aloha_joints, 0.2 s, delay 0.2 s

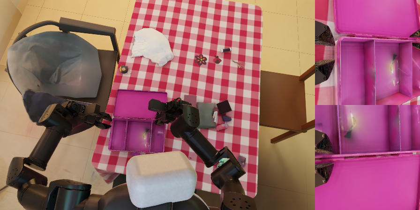R joints -33 -13 49 -94 35 50 78, 434 29 39, 1 42 -91, 100 -1 1, 16. L joints -11 52 -21 -86 2 1 -74, 391 271 28, 0 -63 -78, -100 0 0, 24. Camera 72 6 1233, 35 2 -94, 10 -99 2
[-0.193, 0.907, -0.361, -1.496, 0.029, 0.016, -1.288, 0.25, -0.583, -0.229, 0.852, -1.635, 0.604, 0.868, 1.366, 0.17]

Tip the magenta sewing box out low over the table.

[-0.206, 0.888, -0.353, -1.431, 0.019, -0.038, -1.310, 0.26, -0.606, -0.265, 0.891, -1.650, 0.525, 0.882, 1.328, 0.35]
